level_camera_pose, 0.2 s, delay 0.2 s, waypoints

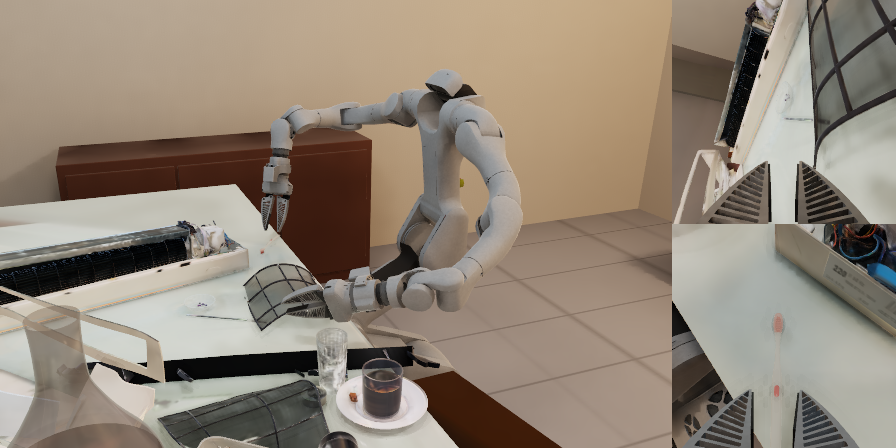R -217 746 2010, -11 93 -36, -96 -1 27, 39. L -113 715 1372, -90 29 32, 35 93 13, 24. Camera 803, 0 34 94, 100 0 0
R446686753489593464404499527039 L472679593410529532535593513024

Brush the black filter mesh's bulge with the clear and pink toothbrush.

R445688752490593464404500527039 L471680593410530531535593513024
